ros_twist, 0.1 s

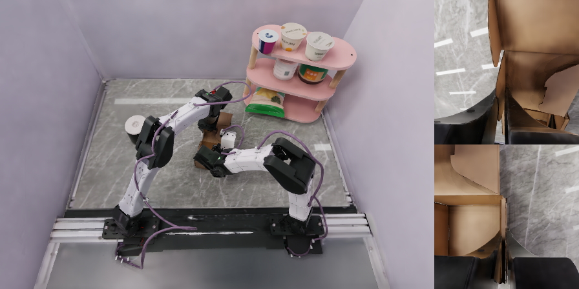R 283 -41 37, 76 -19 -63, -24 -97 0, 6. L 401 36 79, 37 10 -92, -24 -95 -20, 9. Camera -187 17 949, 51 -3 -86, -2 -100 3

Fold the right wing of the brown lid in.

right_twist: {linear: {x: 0.001, y: 0.003, z: 0.001}, angular: {x: 0.00, y: 0.00, z: 0.00}}
right_gripper: {position: 0.000}
left_twist: {linear: {x: 0.002, y: 0.001, z: 0.006}, angular: {x: -0.24, y: 0.05, z: -0.02}}
left_gripper: {position: 0.000}
